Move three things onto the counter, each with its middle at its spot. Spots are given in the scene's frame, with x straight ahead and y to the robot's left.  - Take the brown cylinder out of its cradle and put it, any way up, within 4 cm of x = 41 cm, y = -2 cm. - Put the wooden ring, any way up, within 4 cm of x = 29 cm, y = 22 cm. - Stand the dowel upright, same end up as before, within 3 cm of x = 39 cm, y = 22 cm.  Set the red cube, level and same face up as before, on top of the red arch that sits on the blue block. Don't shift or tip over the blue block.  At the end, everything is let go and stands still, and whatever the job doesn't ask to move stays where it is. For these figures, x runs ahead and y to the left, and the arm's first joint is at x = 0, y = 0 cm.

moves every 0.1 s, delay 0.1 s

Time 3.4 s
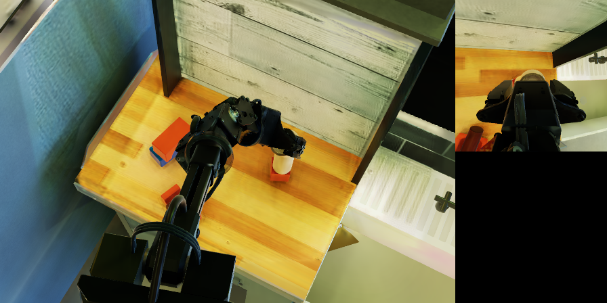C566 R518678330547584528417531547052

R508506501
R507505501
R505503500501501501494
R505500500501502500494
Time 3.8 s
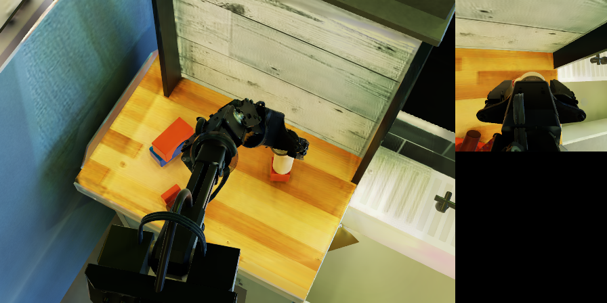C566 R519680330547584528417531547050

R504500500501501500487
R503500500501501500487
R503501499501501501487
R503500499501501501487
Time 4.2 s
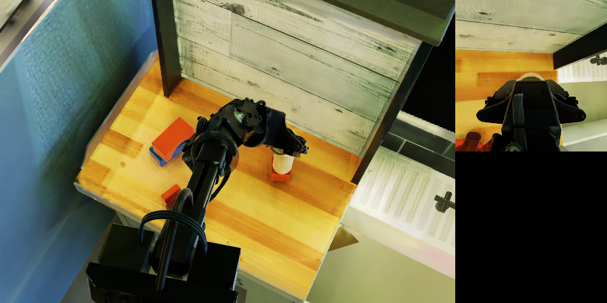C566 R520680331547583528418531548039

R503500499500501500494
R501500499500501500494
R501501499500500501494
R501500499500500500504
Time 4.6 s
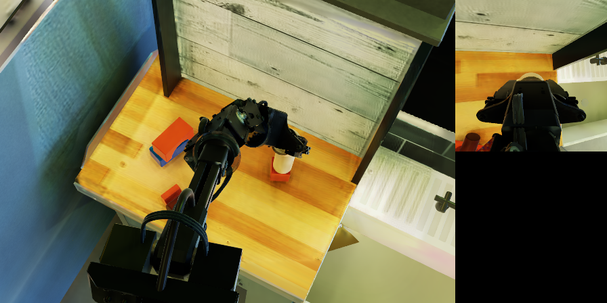C566 R520680331547583528418530548039

hold
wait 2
R499490500
R500478500
R492476501500499501500
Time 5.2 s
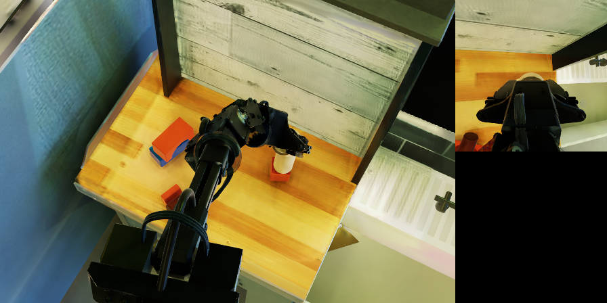C566 R520678330547584528417532545039

R485475502500499503500
R473484502499497504500
R463491502499495505500
R458495502498494506500
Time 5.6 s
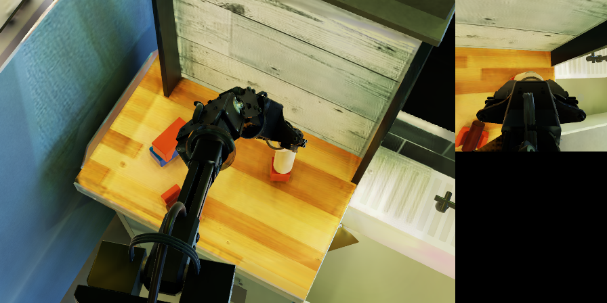C566 R514673330543586526415529544039

R458500501496494506500
R458503500496494506500
R458504499496493506500
R470502500497494505500
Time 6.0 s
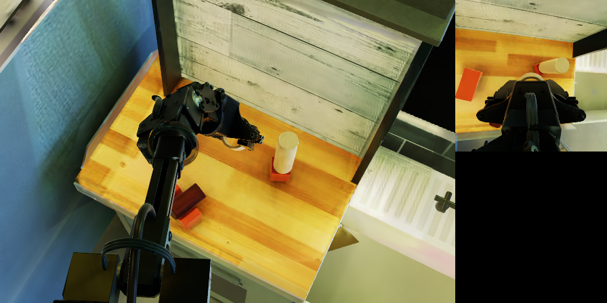C566 R499674330534591524410523537039

R472505499497495505500
R467511498495495506500
R460513498494493507500
R471509499496495505500
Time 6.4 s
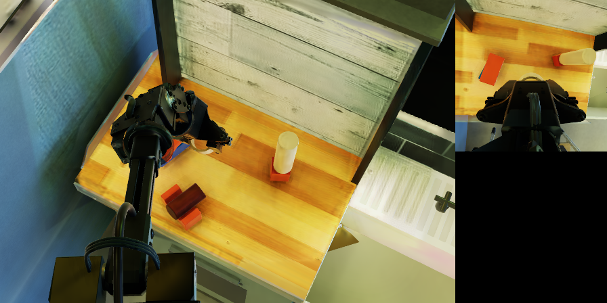C566 R488677329525595521406518530039

R474512499496495504500
R469517499495495506500
R464521499495494507500
R474513500497495504500
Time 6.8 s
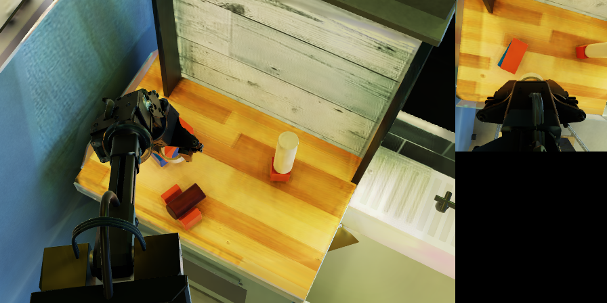C566 R478683327517597515404513525039

R478517499497495504500
R476524500496494506500
R473531499495494507500
R481520500497496505500
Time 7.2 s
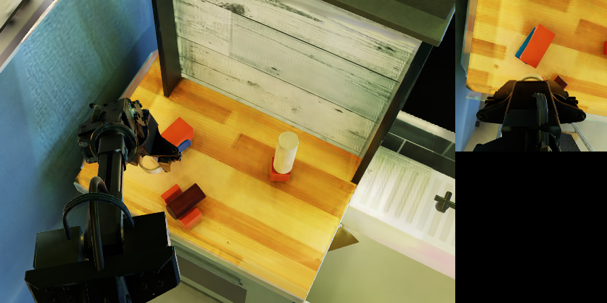C566 R470692327510599510402508518039

R488518499497497503500
R489520501498497504500
R489521500498497504500
R491518499498497503500
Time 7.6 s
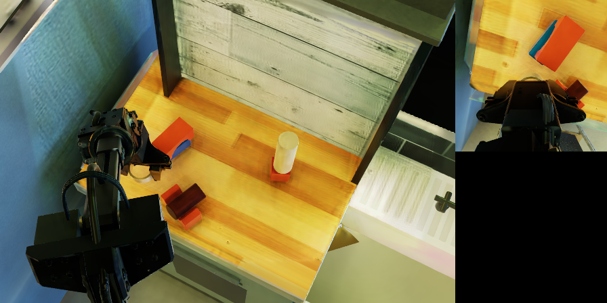C566 R467700326505600506401504514039

R491513500499497503500
R493510501
R495509501
R495508501
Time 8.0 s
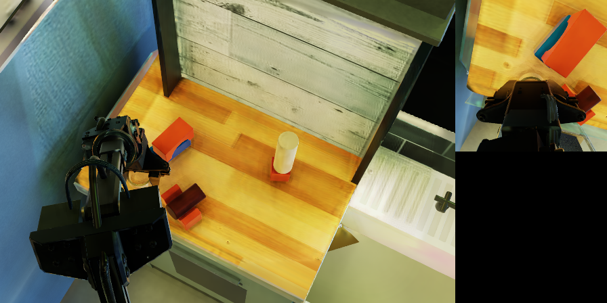C566 R466704326503600505401502512039

R495508501499499501500
R495507501
R495507501
R496505501
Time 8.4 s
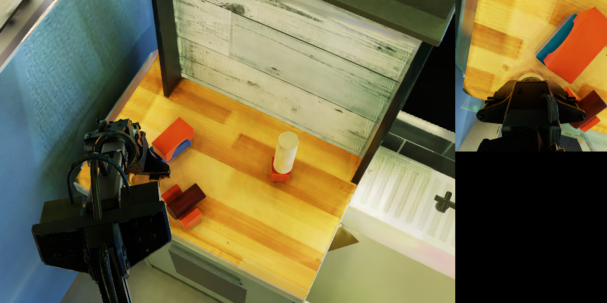C566 R466707326503600504401502511039

R495501502
R495500501
R495500501
R495500501
R495499501
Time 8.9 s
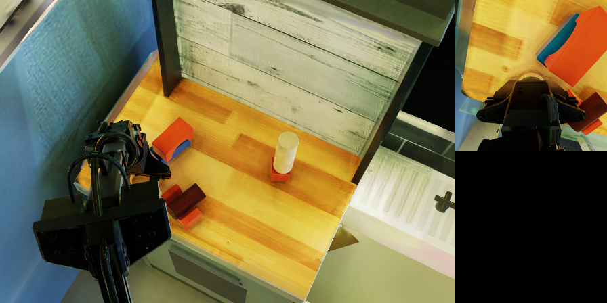C566 R466708326503600504401502511039

R496499501
R498500501
hold
hold
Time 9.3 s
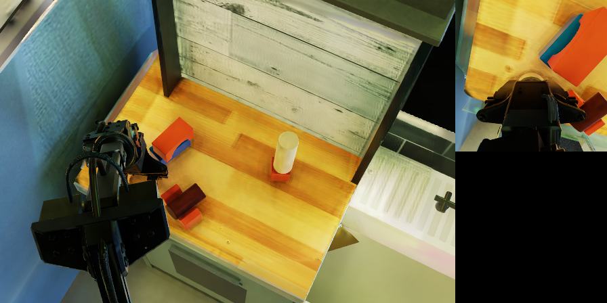C566 R465708327502600504401502511039

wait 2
R500500500500500500514
R500499500500500500513
R500500500500500500509
hold
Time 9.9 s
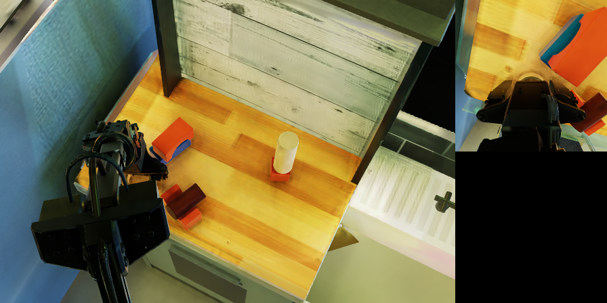C566 R465708327502600504401502511051

R500488500
R500477500
R509469498501500501495
R518462495501500501495
R532462489
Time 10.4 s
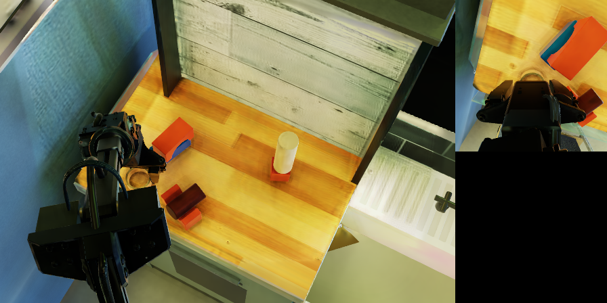C566 R466698327501600506400500507047

R546464485
R552466486500504500500
R553468488500503500500
R547474493500503500500
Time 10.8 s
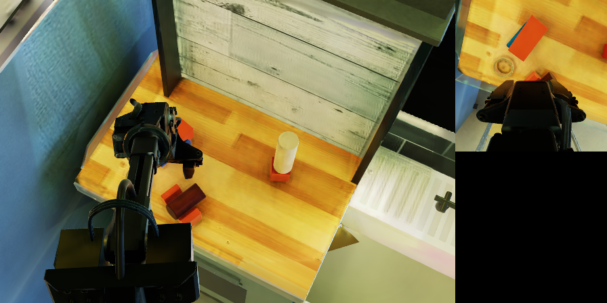C566 R484685323501600506400501506047

R541480497500504500500
R537482500500503500500
R525487501501503500500
R525487504501503500500
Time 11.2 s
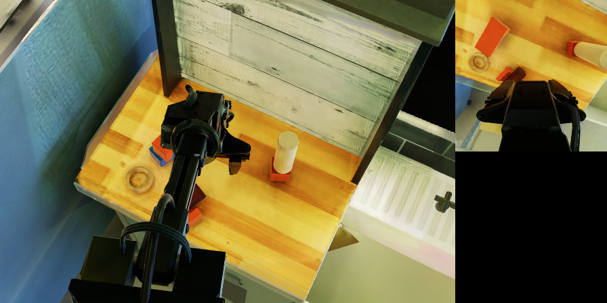C566 R497680323502600505400501509047

R531486507
R538485509
R526492504500503500500
R523498503499503500500
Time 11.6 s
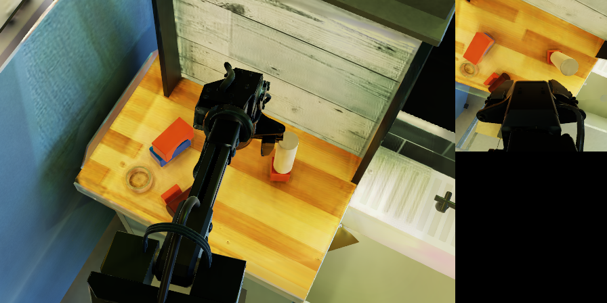C566 R507673327502600508400502509047

R525498504
R525498505
R523499503
R517500501
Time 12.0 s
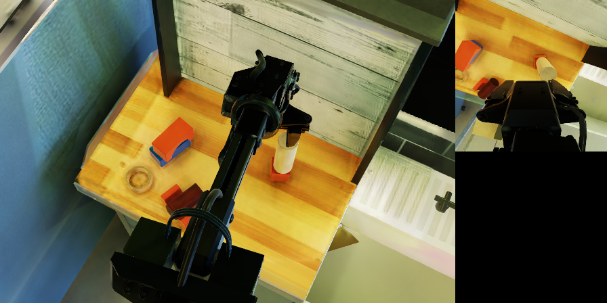C566 R515672330503600507400502509047

R512504500
R510506499
R509506499
R509506499
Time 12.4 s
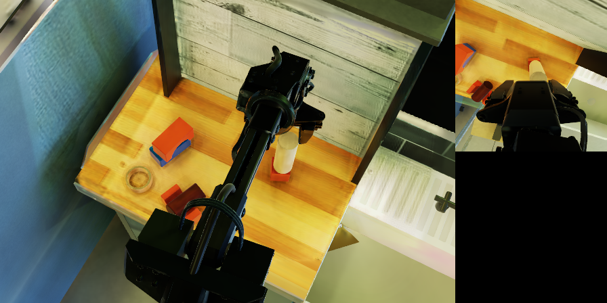C566 R518674331503600506400502509047

R509505499
R509506499
R509506499
R506504498
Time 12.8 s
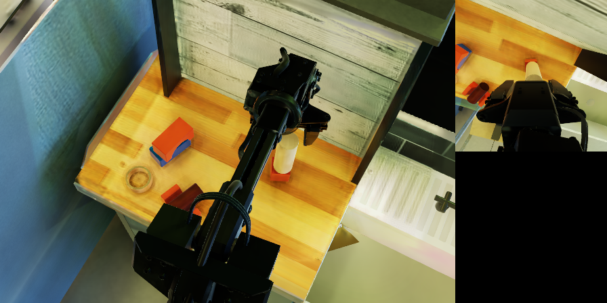C566 R520676331502600505400502509047

R505501498
R503500498
R503500498
R504501497
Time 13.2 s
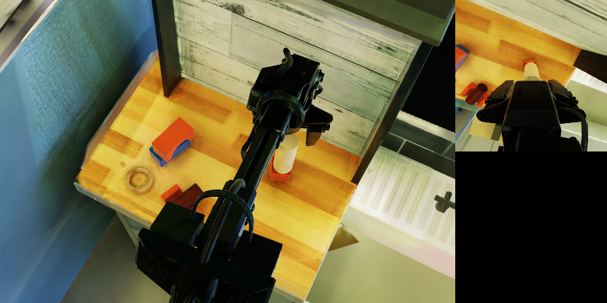C566 R520676332502600505400502509047

R503501497
R502501498
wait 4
R497508498
R495513498
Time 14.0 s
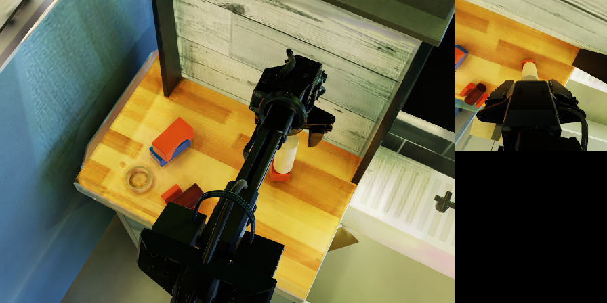C566 R521676331502600506401502510047

R495513498
R495510498
R496508500
R497509500
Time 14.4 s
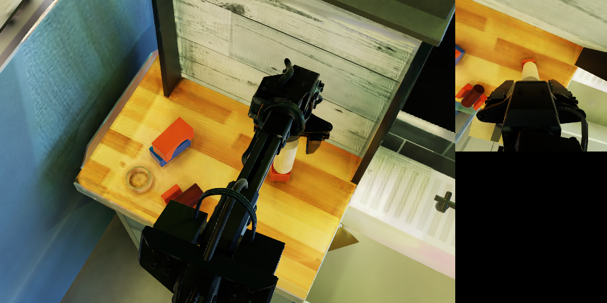C566 R521680331502600505401502510047

R497510500
R497509500
R497508500
R497509500
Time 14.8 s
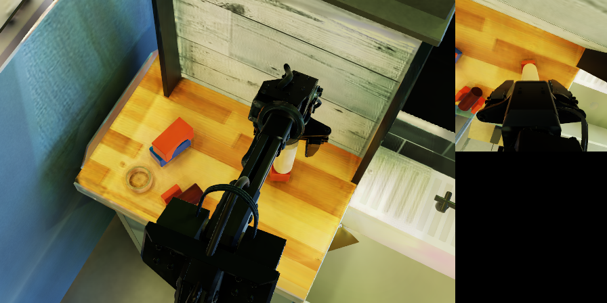C566 R521683331502600505401502510047

R498506499499500501494
R498503499499500501494
R498502499499500500487
R498500500500499500487
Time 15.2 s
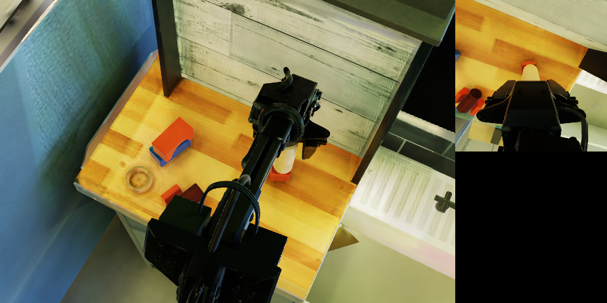C566 R520685331502600505401501511037

R497500501500499500487
R498500500500500500487
R499500500500500500487
R499500500500500500494
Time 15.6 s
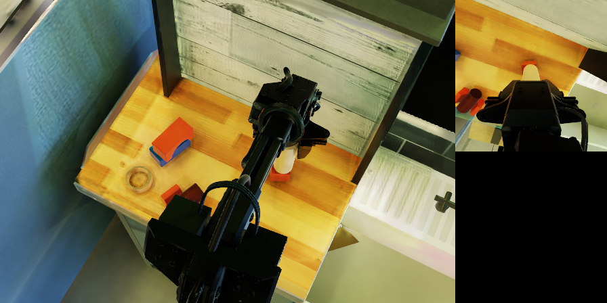C566 R520685331502600505401501511029

R499500499500500500494
R499500500500500500494
R499500500500500500504
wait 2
R498491501
R497480501
R486469509501498499500
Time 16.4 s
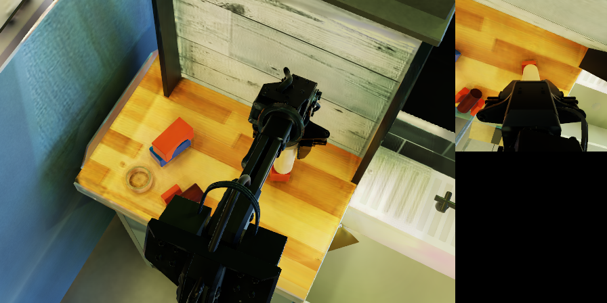C566 R520684330501600503401500511029

R477459516502496499500
R467456524503494498500
R462458526503495498500
R463469524503495499500
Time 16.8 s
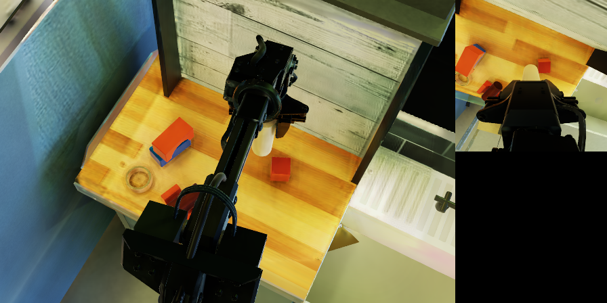C566 R508670336500600502400499508029

R466476522503495499500
R470481519502496499500
R469488519502496499500
R467498520501496499500
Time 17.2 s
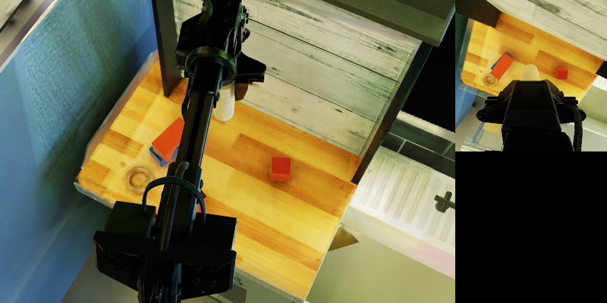C566 R495662343499600506400499504029

R467501519500496499500
R470511517500496499500
R474520515501496499500
R477523513501497499500
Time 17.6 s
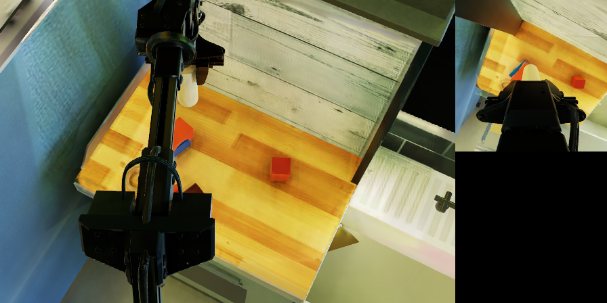C566 R483667348499600503400499500029

R484527510501497499500
R488529509502496499500
R491531507501497499500
R495520503
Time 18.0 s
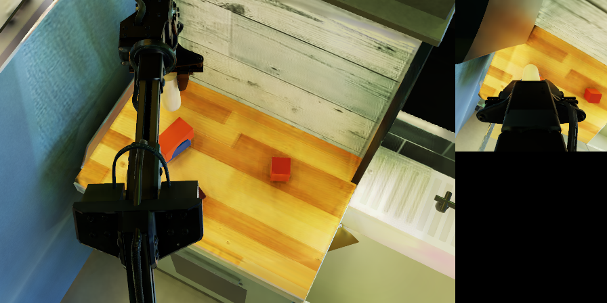C566 R477678351498600506400499497029

R497518501
R499518502501498500500
R499518501
R500517501
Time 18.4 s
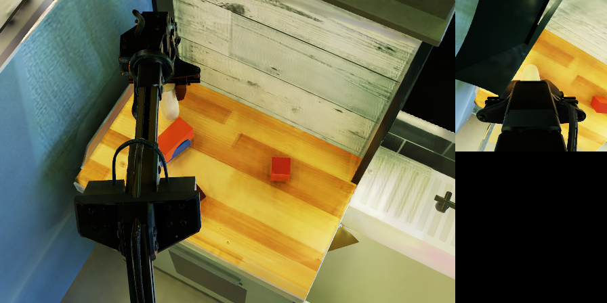C566 R477685351499600505400499496029

R500512501
R499509501
R500508502
R500508501500498499500
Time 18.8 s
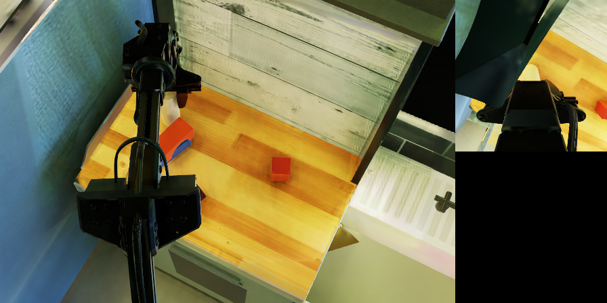C566 R477689352499600505400499496029

R500508501
R499507502
R499506502
R499504501
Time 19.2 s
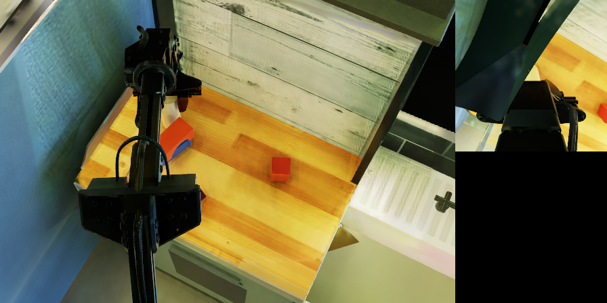C566 R477692352499600504400499496029

R499501502
R500502502
hold
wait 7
R499500500500500500514
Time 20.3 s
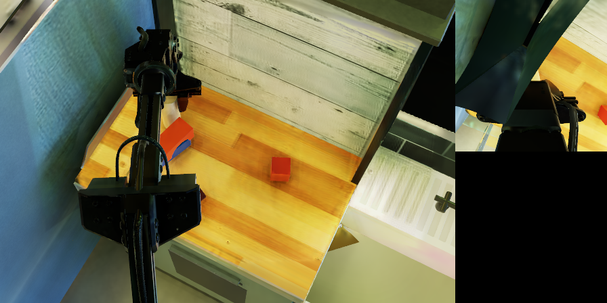C566 R477692352499600505400499495029

R499500499500500500514
R499499499500500500509
R501496501
R501484500
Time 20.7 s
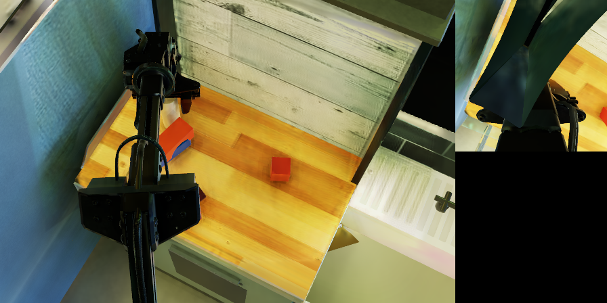C566 R476694352499600505400499495042

R501473500
R504470499501500500505
R507467498501501500505
R520478492
R531490486501503500500
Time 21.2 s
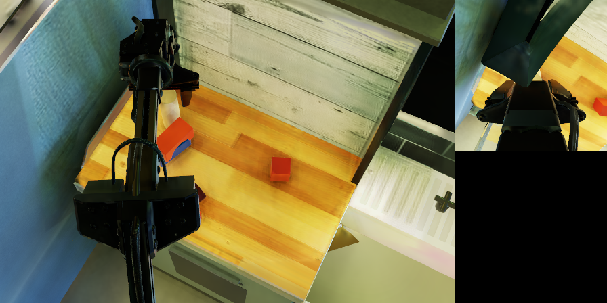C566 R477684350499600504400499492046

R534496484500505500500
R537501484500505500500
R537503484501505500500
R537505482501505500500
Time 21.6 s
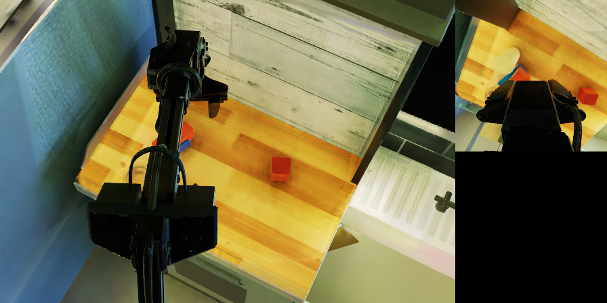C566 R489686344499600504400500496046

R527502488500504500500
R526503488500504500500
R530507485501504500500
R535509482500505499500
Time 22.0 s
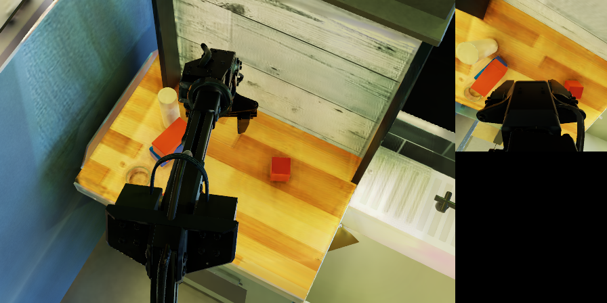C566 R499689339500600504400500498046

R527505487500505499500
R525506488500504500500
R525508488
R525510487500504500500
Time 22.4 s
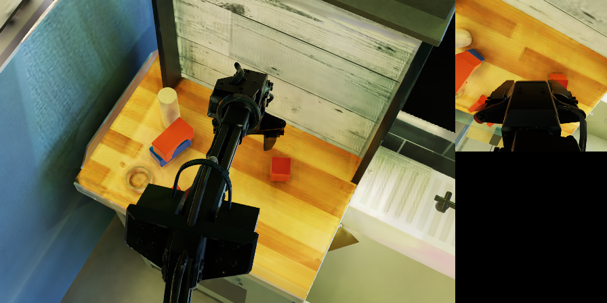C566 R509692335501600504400501501046

R523509488500505500500
R516506491500503500500
R512505493
R510507493
